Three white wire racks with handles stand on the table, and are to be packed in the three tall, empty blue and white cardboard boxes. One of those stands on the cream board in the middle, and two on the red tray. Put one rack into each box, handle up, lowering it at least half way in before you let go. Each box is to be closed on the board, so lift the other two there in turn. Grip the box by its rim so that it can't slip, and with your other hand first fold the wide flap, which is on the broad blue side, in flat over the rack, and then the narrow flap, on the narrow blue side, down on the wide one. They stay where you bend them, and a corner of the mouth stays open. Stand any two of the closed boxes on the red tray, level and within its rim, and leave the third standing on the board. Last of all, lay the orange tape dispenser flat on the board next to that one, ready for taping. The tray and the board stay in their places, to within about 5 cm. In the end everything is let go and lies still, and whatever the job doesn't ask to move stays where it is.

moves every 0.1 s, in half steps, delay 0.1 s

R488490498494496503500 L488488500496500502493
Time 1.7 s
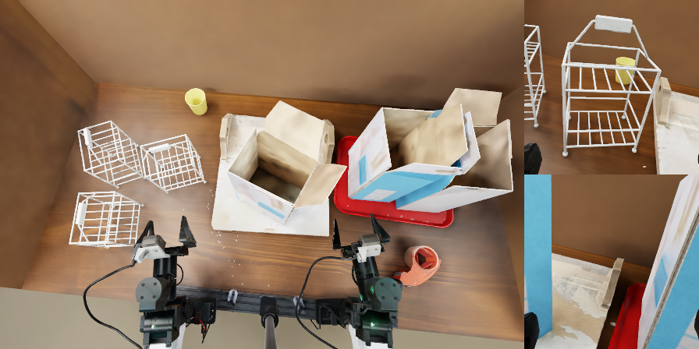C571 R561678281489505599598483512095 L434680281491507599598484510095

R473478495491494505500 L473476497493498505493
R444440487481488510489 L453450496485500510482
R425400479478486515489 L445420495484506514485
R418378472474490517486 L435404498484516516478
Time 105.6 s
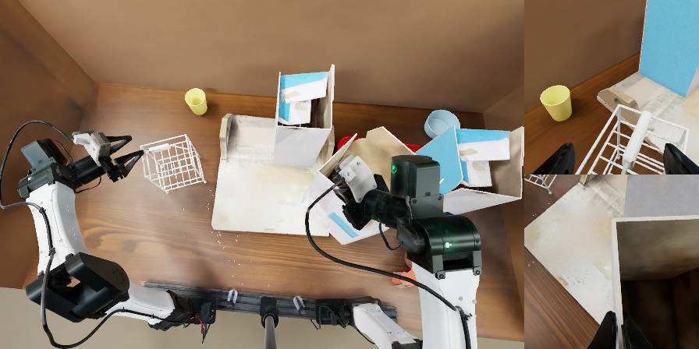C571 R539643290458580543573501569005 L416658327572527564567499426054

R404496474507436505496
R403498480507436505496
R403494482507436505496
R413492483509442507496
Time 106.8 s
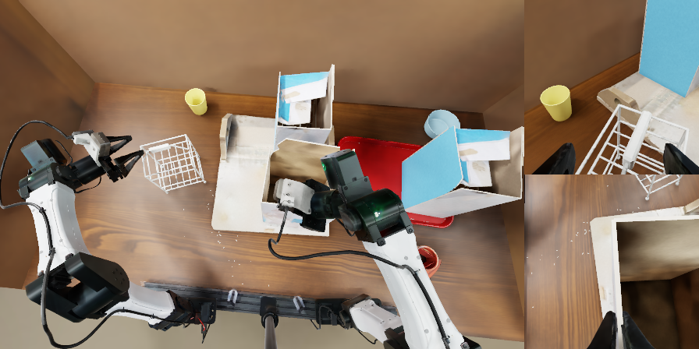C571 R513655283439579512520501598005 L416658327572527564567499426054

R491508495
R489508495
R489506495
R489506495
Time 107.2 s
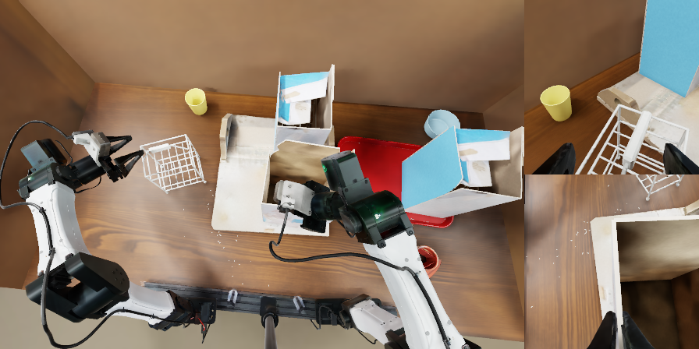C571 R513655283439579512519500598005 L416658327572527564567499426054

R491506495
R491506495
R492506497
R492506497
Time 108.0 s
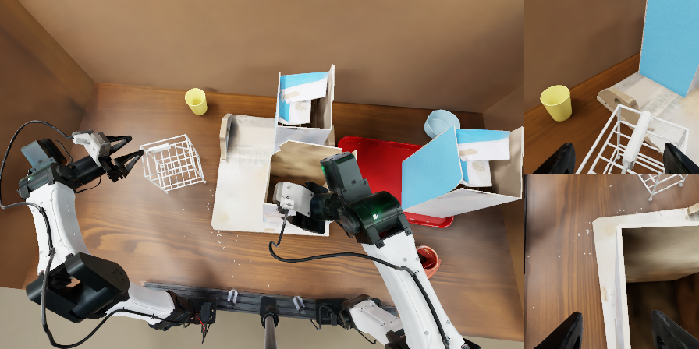C571 R513656282438578511518501598044 L416658327572527564567499426054

hold
hold
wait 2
R502482500
R504466500
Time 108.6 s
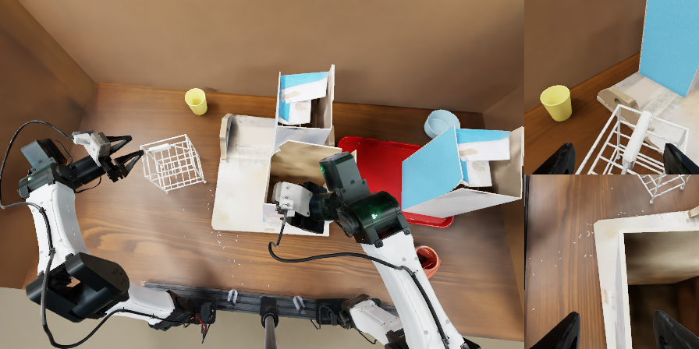C571 R512656282438578510518501598046 L416658327572527564567499426054

R508428501
R510398503505502505500
R504402514507510505500
R499420520506520501500
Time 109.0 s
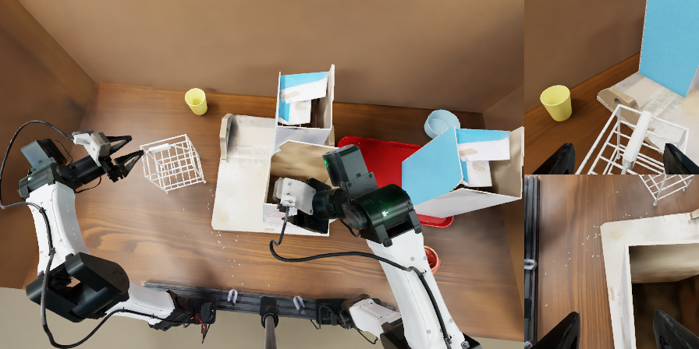C571 R512644281437577509518502598046 L416658327572527564567499426054

R492452533500544496500
R487472542497564488500
R486484548494580487500
R493490555494590487500
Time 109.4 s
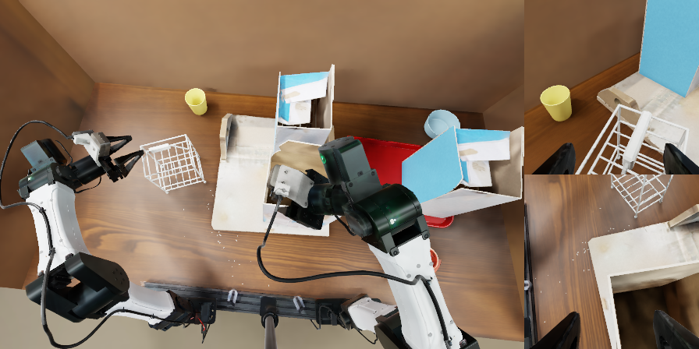C571 R507638285442578521536502593046 L416658327572527564567499426054

R499494557495598489500
R503494558499600490500
R505494558503602494500
R507492560509604495500
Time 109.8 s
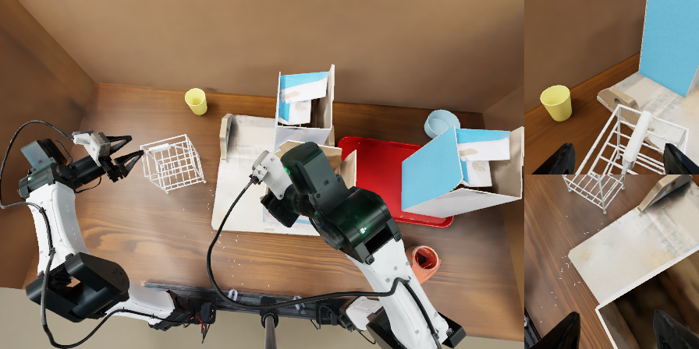C571 R502639290456583535566503575046 L416658327572527564567499426054

R511494555514604498500
R513494553518604500500
R518496550520604501500
R522496548524602501500
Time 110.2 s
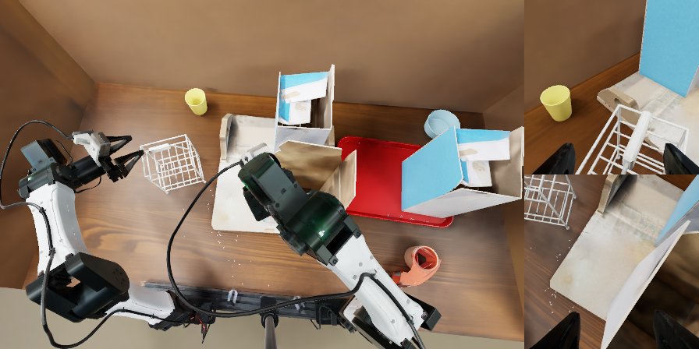C571 R498642295478583551591500541046 L416658327572527564567499426054

R527498541527596503500
R529494537531588504500
R532486530529570504500
R530480527527556505500
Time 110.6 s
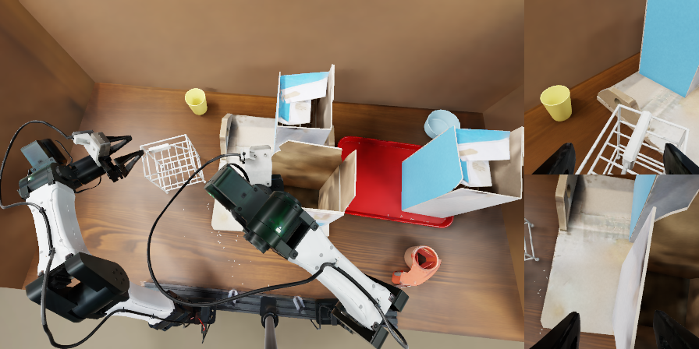C571 R498647299504580560600497498046 L416658327572527564567499426054

R527474523523538503500
R522472517520524501500
R520474514516516498500
R520476512514512496500
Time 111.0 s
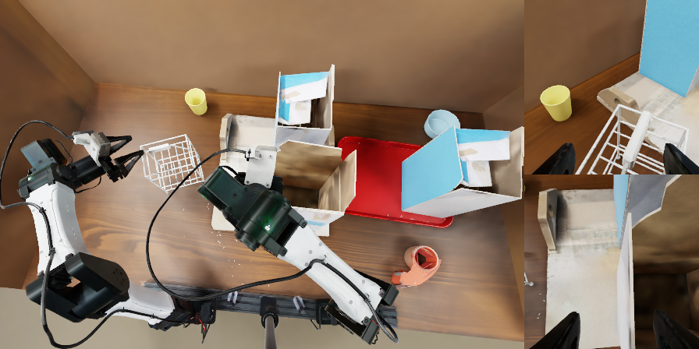C571 R499647300510578562599499485046 L416658327572527564567499426054

R518476512514510496500
R518478512512508497500
R515482510510506497500
R511488507508504497500
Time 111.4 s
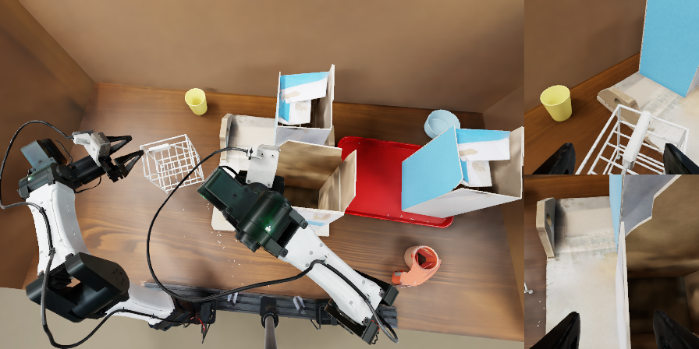C571 R501645301512575565598499483046 L416658327572527564567499426054

R509492505
R504496501
hold
hold
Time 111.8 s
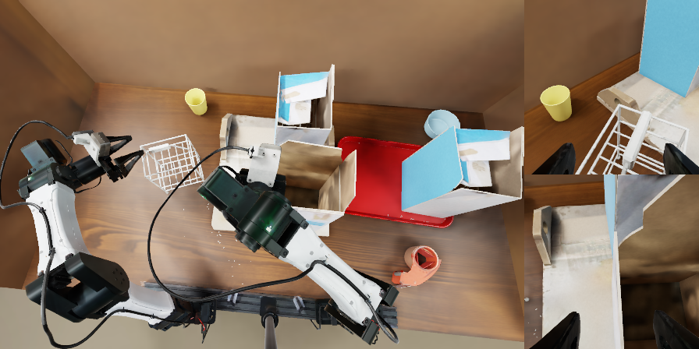C571 R502644301514574566598498481046 L416658327572527564567499426054

hold
R502514504
R503528508
R512552513
R516560514
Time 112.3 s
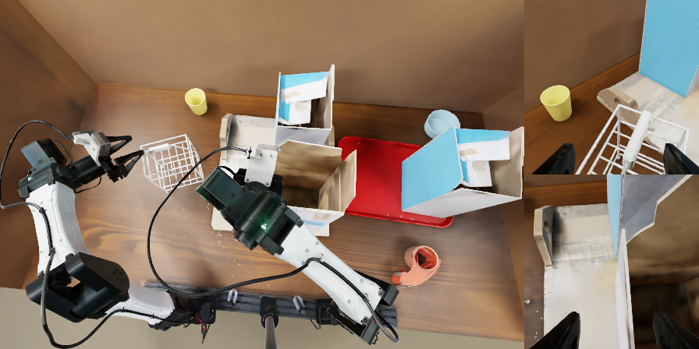C571 R500648303513573567598499481046 L416658327572527564567499426054

R524562515
R524562515
R519546510496496499500
R517532504494496499500
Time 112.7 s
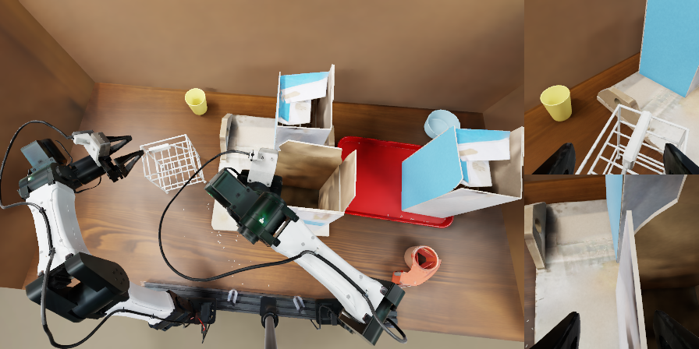C571 R501660307514572568598500481046 L416658327572527564567499426054

R514522500494496499500
R510520499492498499500
R510520497492498499500
R510520499492498499500
